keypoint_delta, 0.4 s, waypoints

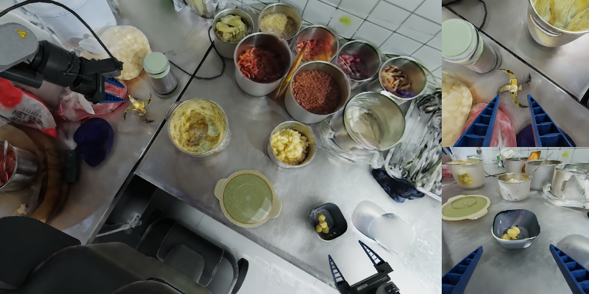R 376 771 -145, -36 36 86, 92 0 39, 100. L -307 673 326, 49 87 7, 15 -1 -99, 41. Camera 839, 0 97 23, 100 0 0

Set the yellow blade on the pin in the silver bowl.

R500500500496500498505500502 L486499499495504495495503504
